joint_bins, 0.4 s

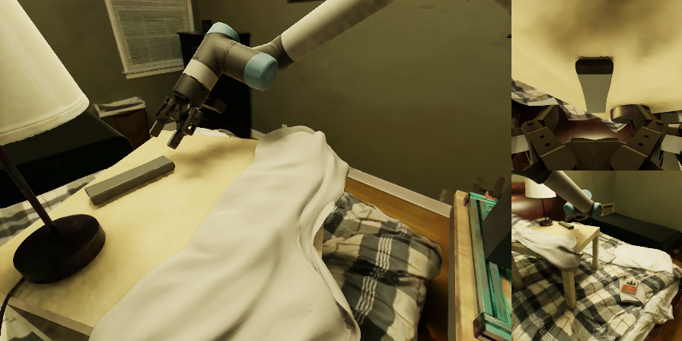R joints -175 -35 67 -138 -44 -248, 795 381 82, 13 73 -67, -98 18 0, 84. Camera 316 667 335, 48 -66 -57, -82 -57 -3

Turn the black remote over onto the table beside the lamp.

128 128 128 128 128 128 254
